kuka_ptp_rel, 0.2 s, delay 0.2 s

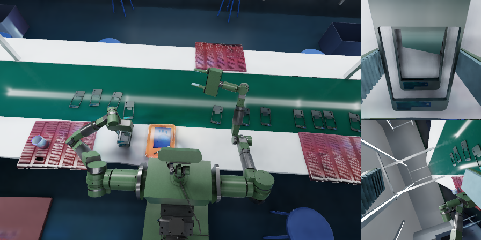R joints 155 -88 -90 -78 73 82 76, 599 -63 385, 34 94 -8, -35 5 -93, 86. L joints -130 -50 134 -134 -67 119 -72, 364 382 57, 0 -1 -100, -1 -100 1, 74. Camera -193 2 1247, 50 1 -87, 5 -100 2

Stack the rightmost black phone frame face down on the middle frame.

L: PTP_REL {A1 0.90, A2 0.14, A3 0.14, A4 -0.15, A5 0.96, A6 -0.39, A7 0.35}
L: GRIP(58.2)
